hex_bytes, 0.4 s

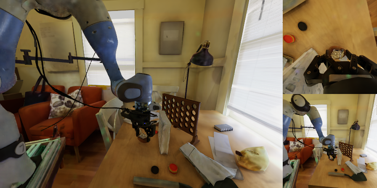R 12 361 501, 0 100 1, -79 0 62, 72. Camera 404, 0 22 97, 100 -1 0

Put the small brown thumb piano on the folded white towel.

580ACA672800800800A51
